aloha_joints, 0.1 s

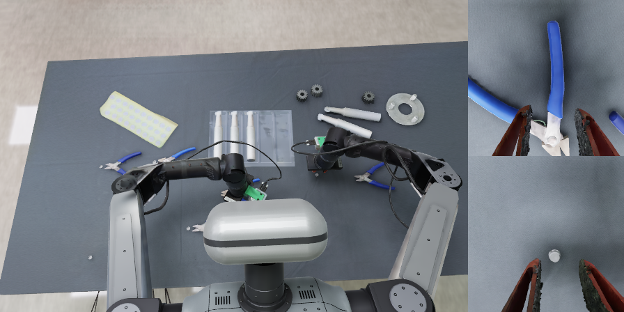R joints 20 139 -78 -20 -80 65, 433 -253 37, 1 0 -100, -3 -100 0, 27. L joints -18 166 -78 22 84 34, 367 21 38, -5 -9 -100, -84 55 -1, 31. Camera 28 43 1165, 39 -1 -92, -7 -100 -2
[-0.310, 2.899, -1.358, 0.388, 1.471, 0.594, 0.37, 0.355, 2.430, -1.366, -0.352, -1.388, 1.129, 0.33]

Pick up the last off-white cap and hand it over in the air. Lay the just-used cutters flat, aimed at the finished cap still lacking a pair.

[-0.269, 2.900, -1.388, 0.422, 1.456, 0.618, 0.38, 0.315, 2.453, -1.404, -0.378, -1.364, 1.113, 0.32]
